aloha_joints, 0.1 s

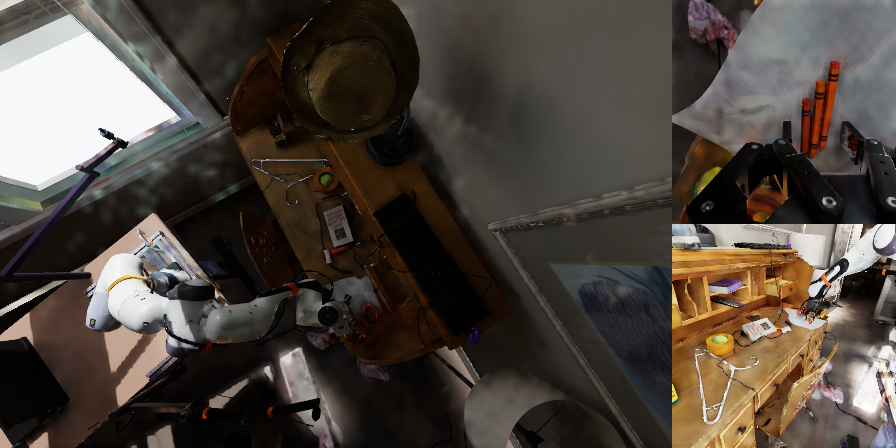R joints -56 58 8 -79 -16 148 29, 499 -592 17, 9 -19 -98, 93 37 1, 45. Camera 595 -426 1302, 10 12 -99, 74 -67 0
[-0.981, 1.009, 0.148, -1.381, -0.287, 2.580, 0.503, 0.54]

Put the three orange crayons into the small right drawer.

[-0.967, 1.013, 0.128, -1.384, -0.297, 2.617, 0.517, 0.06]
